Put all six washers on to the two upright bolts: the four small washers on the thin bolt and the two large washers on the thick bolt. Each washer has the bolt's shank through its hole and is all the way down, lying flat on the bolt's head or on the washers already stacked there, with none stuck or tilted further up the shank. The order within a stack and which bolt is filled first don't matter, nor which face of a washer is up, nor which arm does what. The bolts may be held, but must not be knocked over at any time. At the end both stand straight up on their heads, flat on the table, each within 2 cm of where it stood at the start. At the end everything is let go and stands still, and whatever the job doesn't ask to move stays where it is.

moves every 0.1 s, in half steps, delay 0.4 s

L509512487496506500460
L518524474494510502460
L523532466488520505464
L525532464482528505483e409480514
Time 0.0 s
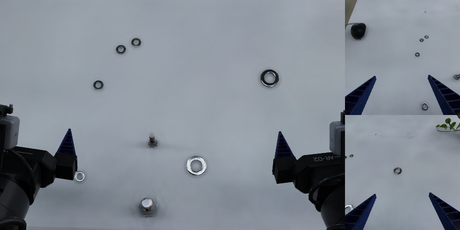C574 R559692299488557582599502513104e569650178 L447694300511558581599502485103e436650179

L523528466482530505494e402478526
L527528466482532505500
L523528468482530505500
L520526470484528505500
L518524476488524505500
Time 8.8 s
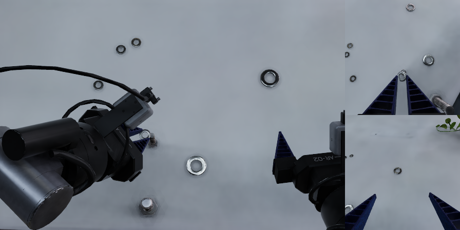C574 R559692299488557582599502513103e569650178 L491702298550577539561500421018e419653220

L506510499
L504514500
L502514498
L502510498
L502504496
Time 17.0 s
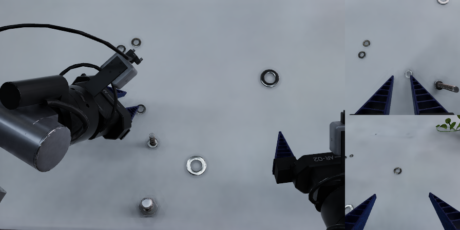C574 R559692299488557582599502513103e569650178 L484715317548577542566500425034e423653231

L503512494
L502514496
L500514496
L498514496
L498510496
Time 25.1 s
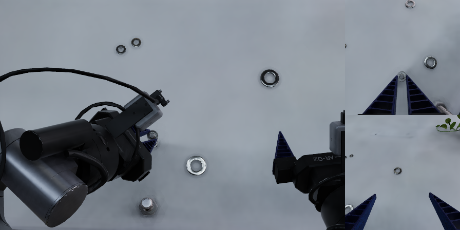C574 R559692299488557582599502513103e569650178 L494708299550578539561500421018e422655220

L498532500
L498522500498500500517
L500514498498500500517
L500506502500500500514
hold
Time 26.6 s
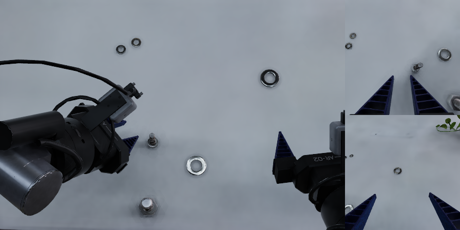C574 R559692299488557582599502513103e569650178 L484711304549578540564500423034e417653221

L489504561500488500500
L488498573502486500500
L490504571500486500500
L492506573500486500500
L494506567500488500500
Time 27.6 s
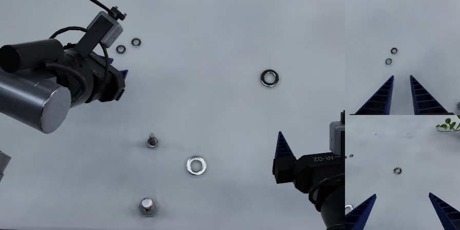C574 R559692299488557582599502513103e569650178 L478713334539578549579500438034e427651241

L500506522
L498506518
L499506514
L499506512
L501506510
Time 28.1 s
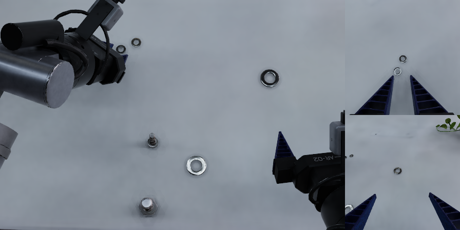C574 R559692299488557582599502513103e569650178 L477715342539578549579500439034e431648247

L499506508
L501508506
L500508504
L500504502
hold
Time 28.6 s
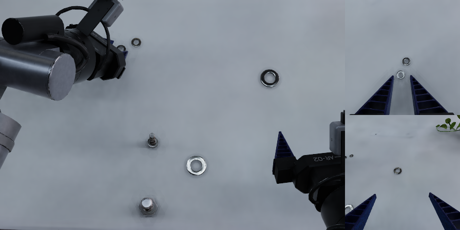C574 R559692299488557582599502513103e569650178 L477717345538578549579500439034e433647250

hold
hold
hold
hold
L500506504
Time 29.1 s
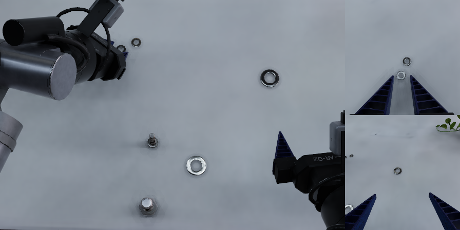C574 R559692299488557582599502513103e569650178 L477719345538578549579500439034e433647250

L498514504
L500516500
L500512500
L502508500
L500506500
L500504500500498500467
L502502500500498500467
L502500498500500500480
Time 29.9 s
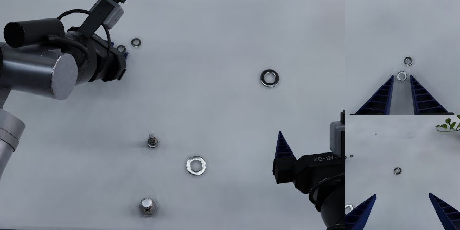C574 R559692299488557582599502513103e569650178 L477721346538578550579500439034e434647251

L500500498500500500483
L500502498500500500483
L500502498500500500483
L500500498
L500498500
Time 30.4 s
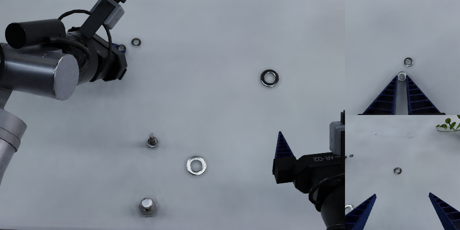C574 R559692299488557582599502513103e569650178 L477722346538578550580500440018e435647251

L500488500e486494503
L498480500e482492503
L500478502
L504478502
L500488500
L498496500
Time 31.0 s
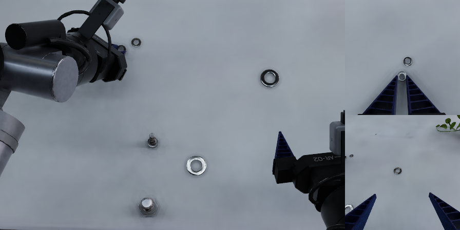C574 R559692299488557582599502513103e569650178 L477721345538578550580499440018e434647251

hold
hold
hold
L505482484500502500490
L511464467
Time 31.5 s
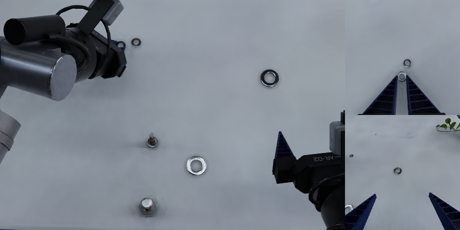C574 R559692299488557582599502513103e569650178 L477718346538577550580500440018e431646250

L520460450500508500490
L525466440500514500490
L525470436500516500490
L517480460502510500490
L517484458502508500490
L519482442500512500490
L526478432500514500490
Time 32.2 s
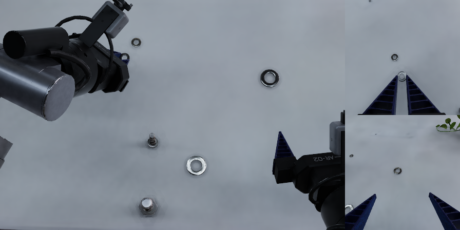C574 R559692299488557582599502513103e569650178 L480711337540578548577500436018e427648245

L517486458500508500490
L516488456500510500490
L519486444500512500490
L520490452500510500490
L517492458500508500490
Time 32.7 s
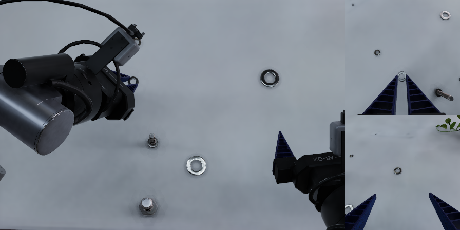C574 R559692299488557582599502513103e569650178 L486705322545578544569500428018e422650237

L514492453500508500490
L516494452500506500490
L515498461500504500490
L513500467
L512500471
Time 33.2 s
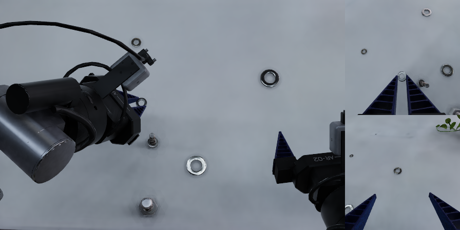C574 R559692299488557582599502513103e569650178 L490703311549578540563500422018e419651231

L510500477
L508502481
L507506485
L507506487
L505502494
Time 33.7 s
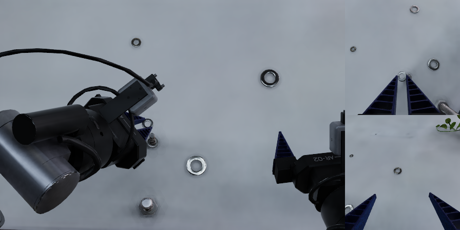C574 R559692299488557582599502513103e569650178 L492702303549578539561501421018e418652226

L506504496
L506506496
L504510496
L502512500
L502508500
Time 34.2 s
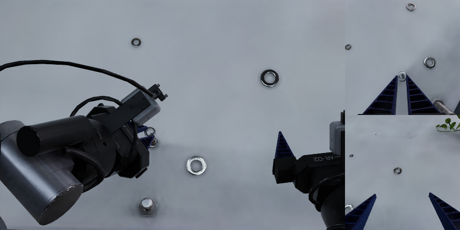C574 R559692299488557582599502513103e569650178 L493704299549578538561500421018e418653224

L502504500
hold
hold
hold
hold
